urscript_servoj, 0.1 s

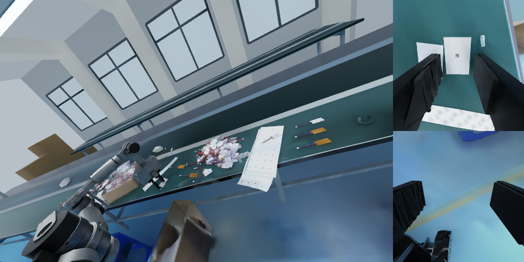R joints 119 -90 -59 -79 11 52 -10, 494 -392 -381, 27 2 -96, 2 -100 -2, 72. L joints -46 -22 -1 -89 -89 93 86, 575 740 17, 0 0 -100, -100 -3 0, 36. Base. Head 41 34. Camera 360 15 517, 63 65 -42, 49 -76 -43
servoj([2.0725, -1.5708, -1.0374, -1.3853, 0.1981, 0.9018, -0.1792]) # right
rq_move(0) # right
servoj([-0.7969, -0.3778, -0.0127, -1.5544, -1.5469, 1.6222, 1.4933]) # left
rq_move(127) # left
set_base([0.000, 0.000, 0.0000])
set_head([0.7207, 0.6001])

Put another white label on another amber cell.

servoj([-0.7958, -0.3802, 0.0019, -1.5593, -1.5474, 1.6057, 1.4916]) # left
rq_move(132) # left
set_base([0.000, 0.000, 0.0003])
